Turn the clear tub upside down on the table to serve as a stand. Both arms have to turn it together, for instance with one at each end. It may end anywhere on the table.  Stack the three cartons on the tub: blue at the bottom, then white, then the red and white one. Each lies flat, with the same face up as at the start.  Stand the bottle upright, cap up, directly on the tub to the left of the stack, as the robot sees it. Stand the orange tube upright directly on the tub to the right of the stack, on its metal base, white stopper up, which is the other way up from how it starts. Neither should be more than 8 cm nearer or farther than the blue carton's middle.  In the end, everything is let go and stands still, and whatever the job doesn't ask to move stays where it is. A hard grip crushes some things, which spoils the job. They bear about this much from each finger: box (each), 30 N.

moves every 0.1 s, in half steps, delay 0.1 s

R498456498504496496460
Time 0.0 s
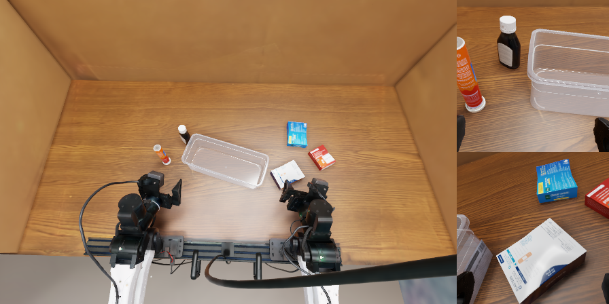C565 R555691302502548588597521487091 L444687307527540587596491474090

R498412494508490492460
R488388499503478486475
R478384505499466482492
R458412508489458477500
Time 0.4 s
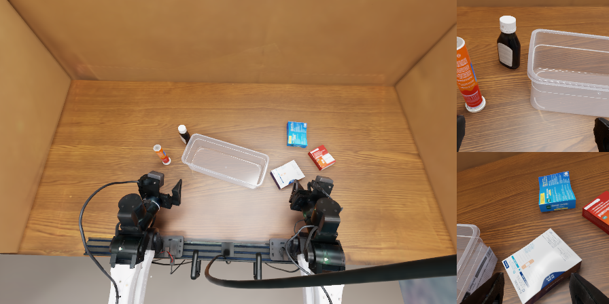C565 R555680302499550587598517491045 L444687307527540587596491474090

R447424511486454473500
R437432512489452475500
R439438515489458475500
R439446517491462476500
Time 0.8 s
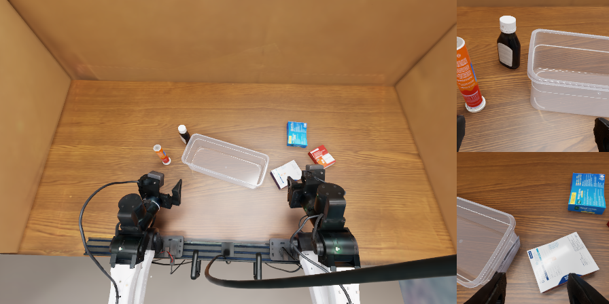C565 R544672303482561577598507517045 L444687307527540587596491474090

R437452520491464476500
R437458520493464478500
R435462522493464480500
R429466520493462482500
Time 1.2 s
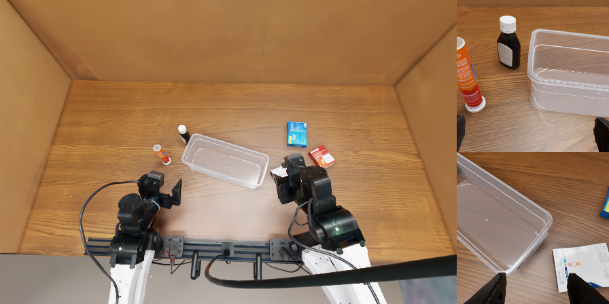C565 R533668305473570566592500539045 L444687307527540587596491474090

R421468518493458484500
R417474515493456486500
R413476513493452490500
R438476507498466494500
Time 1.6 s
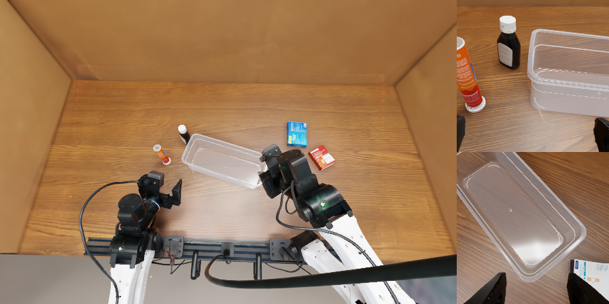C565 R520668307466578552581496558045 L444687307527540587596491474090

R436478508498464496500
R430480510496462494500
R417486515494454492500
R413494513493452490500
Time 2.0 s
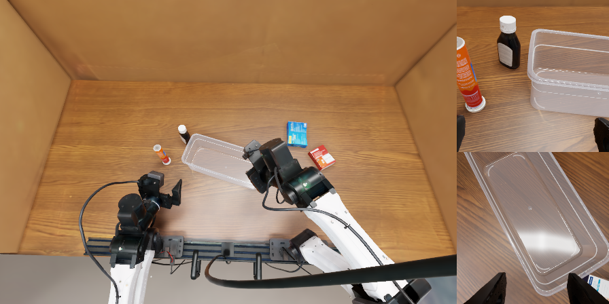C565 R510669309463584540569496572045 L444687307527540587596491474090

R415500513494450492500
R417502513496450492500
R421512512494448494500
R425518512494448494500
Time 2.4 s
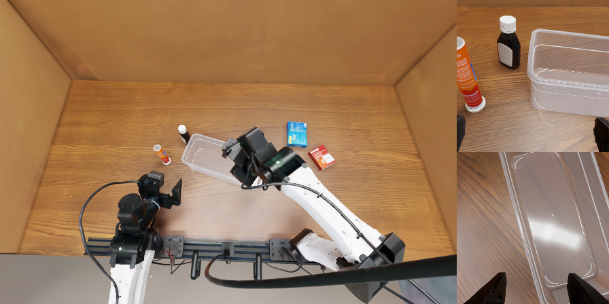C565 R499674312462589525550497586045 L444687307527540587596491474090

R444508507498460498500
R454508505498464500500
R460506506500468502500
R460508508498470502500
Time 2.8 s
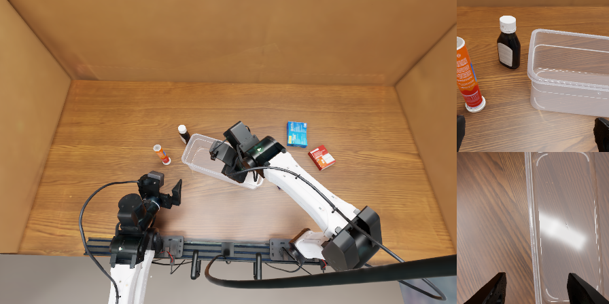C565 R493679313463592515535499594044 L444687307527540587596491474090

R474508503498482500500
R484502501500492502500
R490500501500498502500
R494504500500500500500
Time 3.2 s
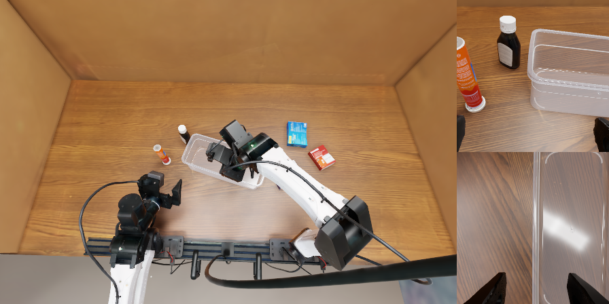C565 R492682313464593511530500595044 L444687307527540587596491474090

R496510500500502498500
R500514498498504498500
R502518498498506496500
R500514500498506496500
R498508502
R494506502
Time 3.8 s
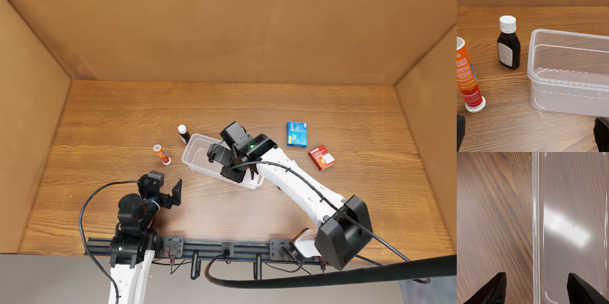C565 R493683313466593511532501595044 L444687307527540587596491474090

R494506502
R494506500
R494506500
R494506500
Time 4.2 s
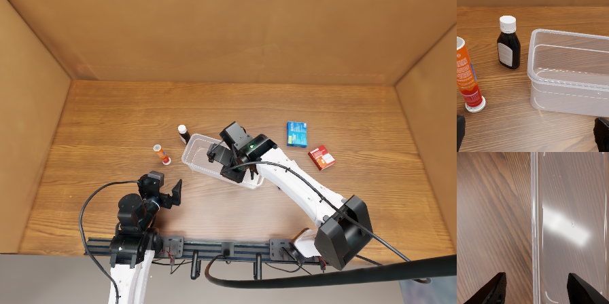C565 R493684313466593511532501595044 L444687307527540587596491474090

R498504502
R498502500
hold
hold
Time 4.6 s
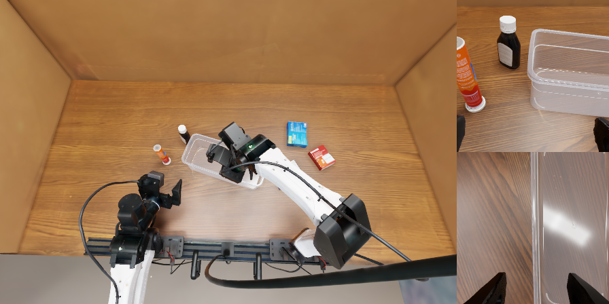C565 R492684313466594511533501594044 L444687307527540587596491474090

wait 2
R494510502 L500500500500500500460
R490520503500502502500 L500500500500500500460
R488530501 L500500500500500500460
R490532497 L500500500500500500460
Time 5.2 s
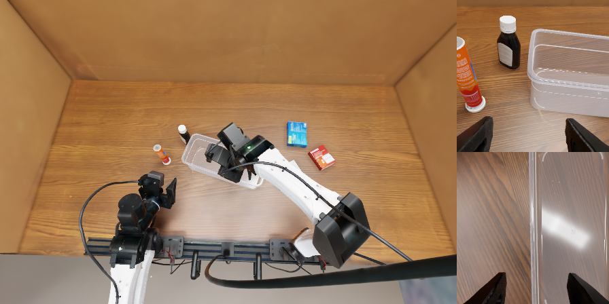C565 R490687314465593512533500594044 L444687307527540587596491474039

R488534499 L500500500500500500461
R488538501 L500500500500500500481
R490538503
R494536500
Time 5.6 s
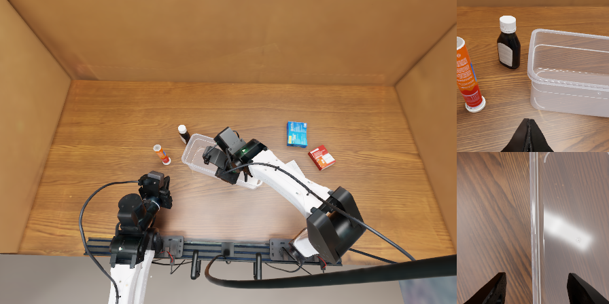C565 R488692314465593512533500594044 L444687307527540587596491474000

R496526500
R496520498
R496518500
R496518500
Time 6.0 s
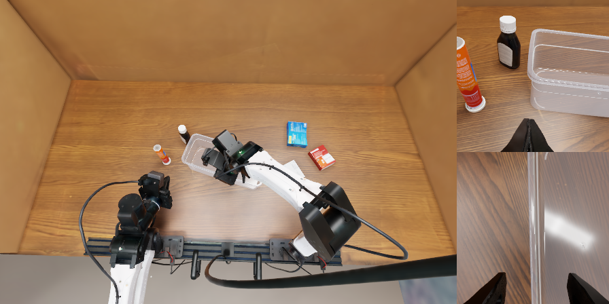C565 R487696315465593512533501594044 L444687307527540587596491474000

R498516500
R498516498
R498516500
R498514498
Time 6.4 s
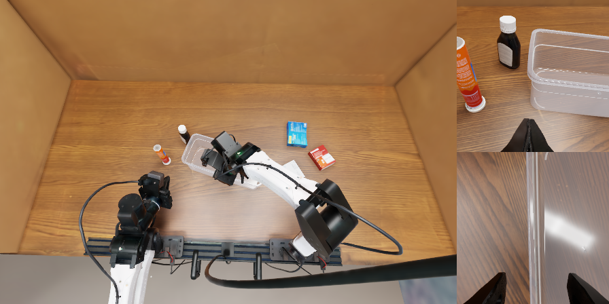C565 R486698315465593512534501594044 L444687307527540587596491474000

R500510498
R502504498
hold
hold
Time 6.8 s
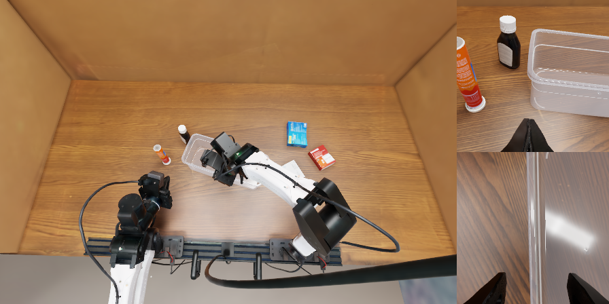C565 R486699315466593511534501594044 L444687307527540587596491474000

R502502498500502498491
R502502500500502498491
R502502500500502498482
R500500500500500500482
R500500498500500500482
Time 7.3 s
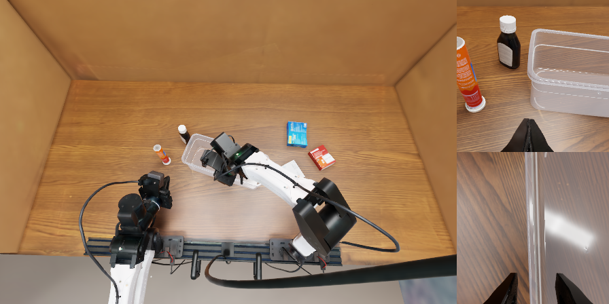C565 R486699315466593512534500594021 L444687307527540587596491474000

R500500498500500500486
R500500500500500500489
R500500500500500500492
R500500500500500500493
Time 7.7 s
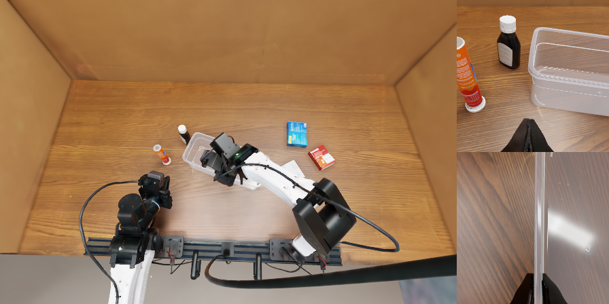C565 R486700315466593512534500594007 L444687307527540587596491474000

R500500500498500500495
R500500500498500500495
R494454506504500506494 L500456498504500500500
R487408515511500511494 L500412494508500500500
R487408523509486514494 L498406498511508513500
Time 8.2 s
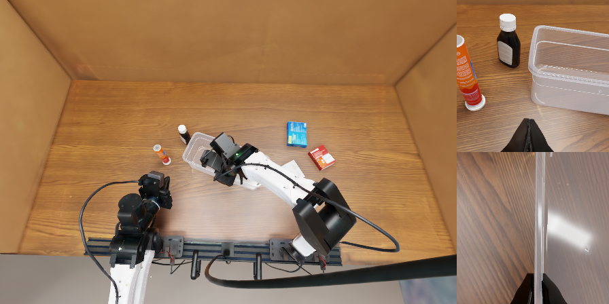C565 R486698314468594510534501594007 L444685306527542587596491474000

R488418531509474516494 L494420502511516525500
R486430529511464517494 L494490502500524532500
R491444523511460515494 L500532500494532534500
R491456515511464511494 L508540498494534528500
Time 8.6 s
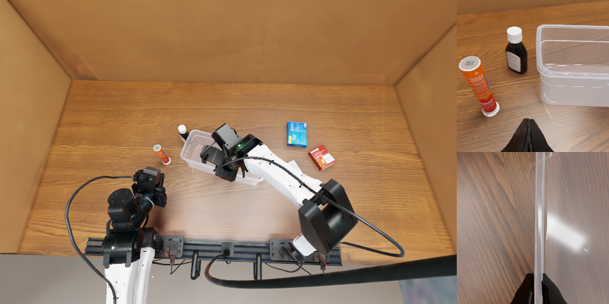C565 R487691315464593506523502597007 L440681307526546585595502470000

R493464510511462511494 L510534501500538530500
R495466510511458511494 L508528506506540534500
R499470512511456511494 L506526506508542536500
R499472512513454511494 L506528504510546537500
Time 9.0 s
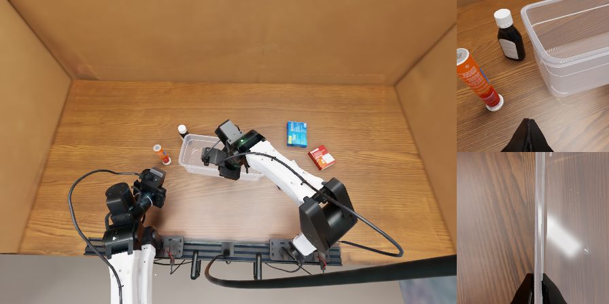C565 R488691314463593500507503600007 L439686308530552580589516456000

R497476512513452513494 L504534504510548535500
R497478512513450513494 L504534504512548535500
R495482514513450513494 L508534504514550533500
R493484514513452513494 L508532506516552533500
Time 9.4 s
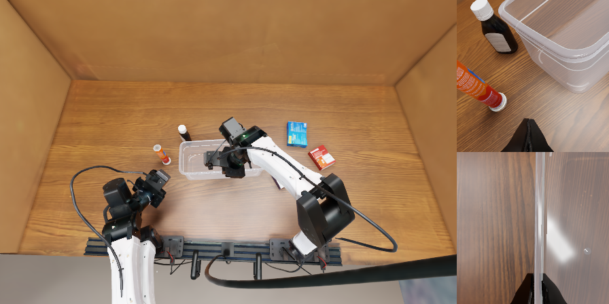C565 R490692314463593492485503599007 L438693309536557574574531441000

R489486515511452513494 L508536506518552531500
R489486515511452513494 L508536506520552529500
R490506505510460507494 L510534505521550525500
R494520494510470503494 L510528505521544521500
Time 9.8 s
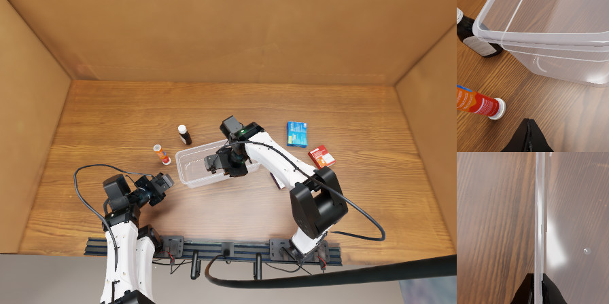C565 R491695313465592485465502594007 L437700311543559568553544428000

R495526486506478500494 L512520503519538515500
R499526490502492498494 L512522505523538515500
R496518496500502498494 L513524509525538515500
R494510500 L512520503519532509500
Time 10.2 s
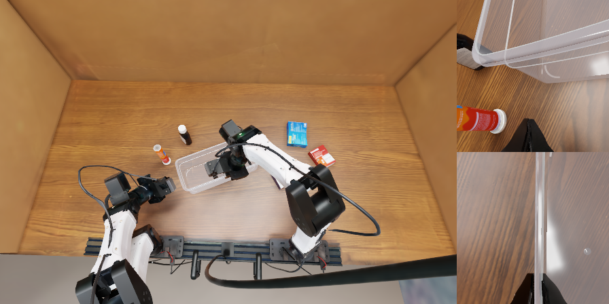C565 R491699312467593485460500592007 L437705313549558565535555424000

R496506498 L518512501518528505500
R498504496 L520506505520526505500
R498504496 L522504505518524503500
R498504496 L524506503514524501500
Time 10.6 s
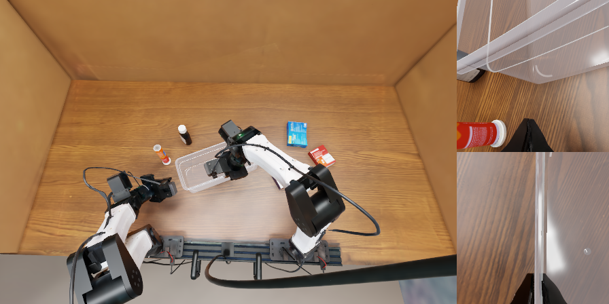C565 R491699312467593486461500592007 L438708314553557563524562425000

R498504496 L526506501514524501500
R498504496 L518502501510516499500
R498504494 L508496500508508498500
R498504494 L508494498506506496500
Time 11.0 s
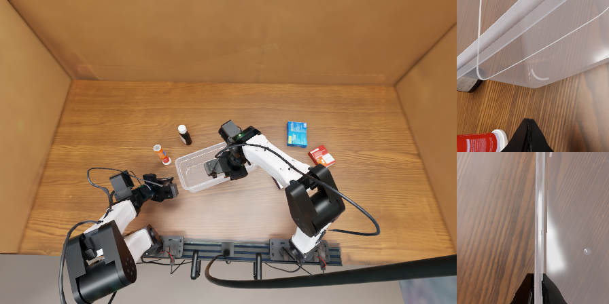C565 R491699313467593486462500592007 L439710315555556562518565426000

R500504494 L508494498504506494500
R500504494 L510494497504506494500
R500502496 L508494500504506494500
R500502494 L508492500504504494500
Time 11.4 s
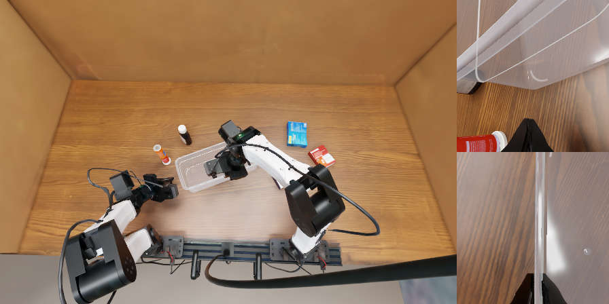C565 R491699313467593486462500592007 L439710314556555562517565426000

R500502496 L508492500504504494500
R500502496 L506492500504504496500
R500502496 L504494500
R500502494
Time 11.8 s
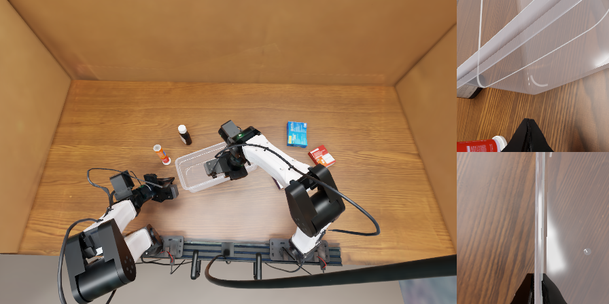C565 R491699313467593486462500592007 L440709314558553561517566427000

R500502494
R500502496
R500502496
R500502496496500500524 L491474515506498504500
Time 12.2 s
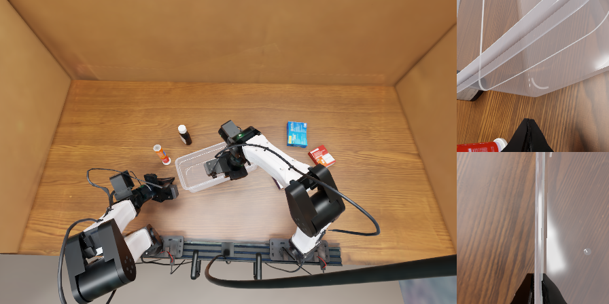C565 R491699313467593486462500592007 L440709314559553561517566427000

R500502496496500500524 L486448529514498507500
R498500498498500502516 L482434539519498509500
R496466506510500507500 L484434535516498507500
R496438508519500513500 L491448519508498504500
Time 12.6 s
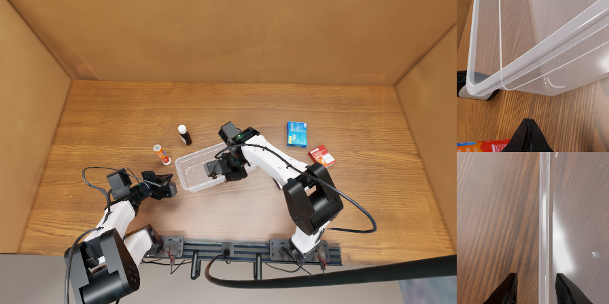C565 R490701311467593483462503593029 L439704316557551564516570430000

R498422508523500515500 L491472517502500502500
R497410510527500517500 L487492521500500500500
R498412508527500517500 L496522504494500498500
R500416506525500517500 L505544486490502497500
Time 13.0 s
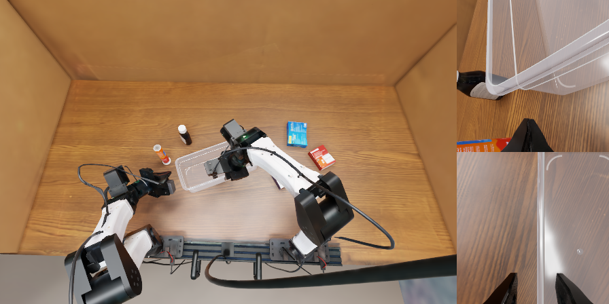C565 R490691312461592492463492592029 L439703317558552563516569429000

R502432504521500513500 L509540481492502496500
R507426516511496513500 L511538483488500497500
R512416527503494514500 L510528495488498499500
R506404542503492518500 L510526499486496499500
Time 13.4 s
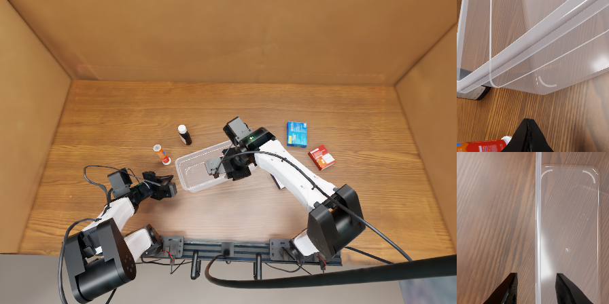C565 R492683310457590492463490592029 L439708316559553561517566427000

R517410555507494522500 L508522498486494499500
R537428548503496520500 L506516496490496501500
R553444551501498520500 L502506496498500500500
R557450555503496520500 L500500496506504502500
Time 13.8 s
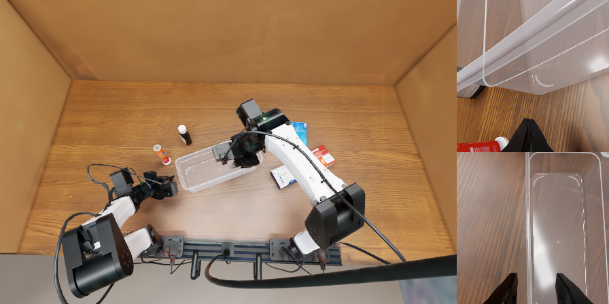C565 R498673317450586489466492594029 L440709316558554561518564425000

R559464557505496522500 L500500496506504502500
R561472559509496522500 L502500496
R563480559509496522500 L504502496
R563484559509496522500 L502502498
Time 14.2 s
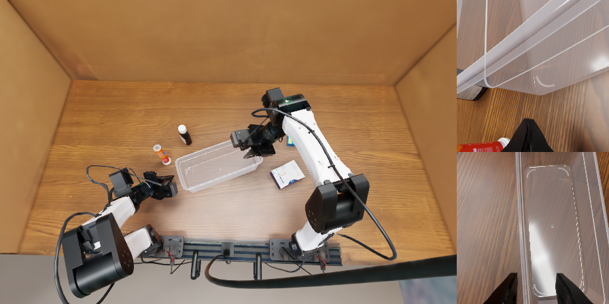C565 R509671325442581487471495595029 L440709316559553561516566427000

R563494559511498521500 L502502496
R563500559513498521500 L502502498
R561506557513500521500 L502502498
R561512557513500521500
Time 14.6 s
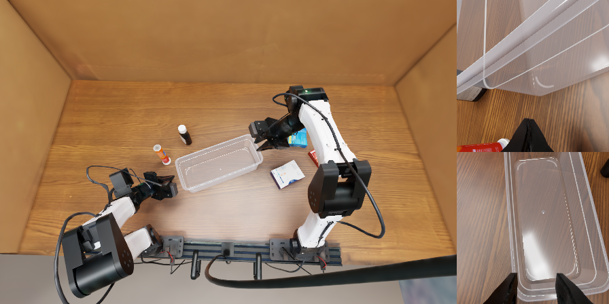C565 R520675332434574487475494597029 L440709316559553561516566427000

R553528545509502522500
R546542535507502520500
R533540524505502516500
R532548526505504518500
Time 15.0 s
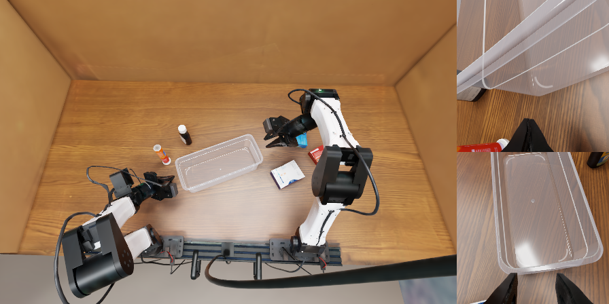C565 R528682337427567488480495598029 L440709316559553561516566427000

R534552532507508518500
R532560534507512520500
R526564531505512522500
R509564522501516522500
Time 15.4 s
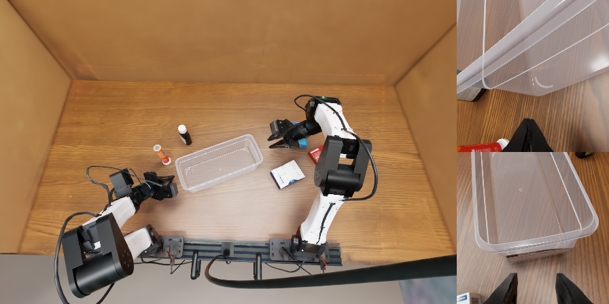C565 R532693342420560494486492599029 L440709316559553561516566427000

R501558518499516520500
R497538510495516516500
R490524509497512514500
R486516505499508510500
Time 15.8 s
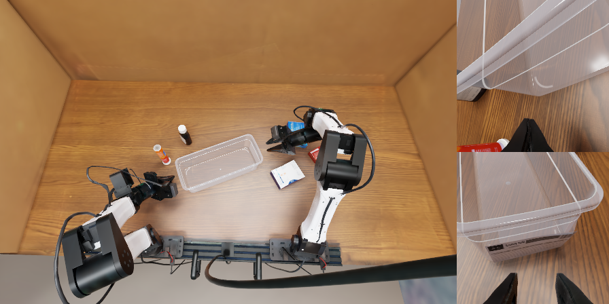C565 R531703343415553499493492599029 L440709316559553561516566427000

R484514503498504508500
R484512503498502506500
R482512503
R482510501500500506500
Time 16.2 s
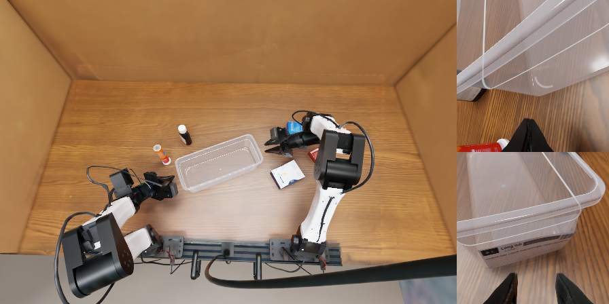C565 R529705343413550500496493600029 L440709316559553561516566427000

R488506501
R496508500500498498500
R502512502502498494500
R506514500501496490500
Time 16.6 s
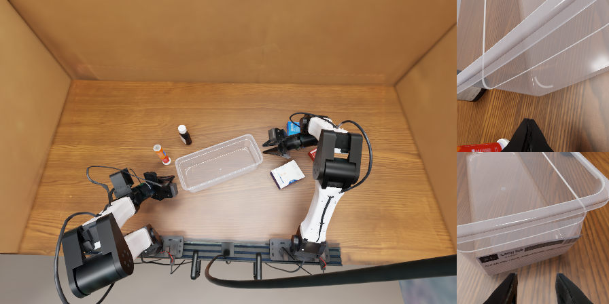C565 R528706343413548500496494600029 L440709316559553561516566427000

R506514500501496490500
R506512502504496492500
R504510502504496492500
R504508502504498494500
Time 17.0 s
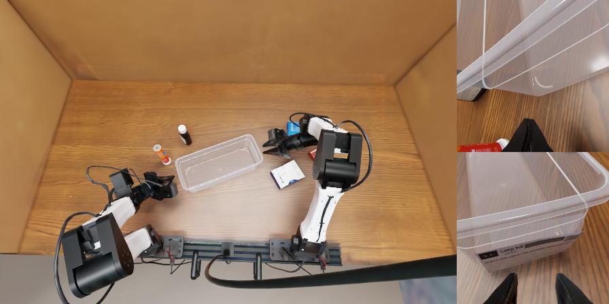C565 R529707343413550500496494600029 L440709316559553561516566427000

R504508502504498494500
R502506502502498494500
R502504502
hold
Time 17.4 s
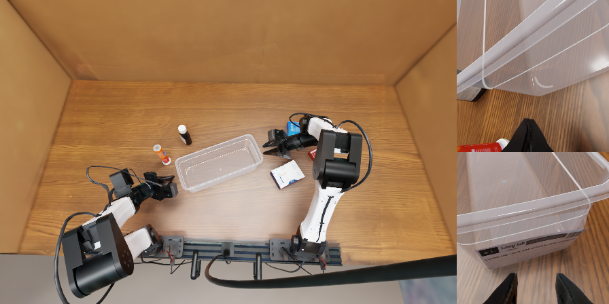C565 R529708342414552499495494600029 L440709316559553561516566427000

hold
R500498504
R500498504
R500496504
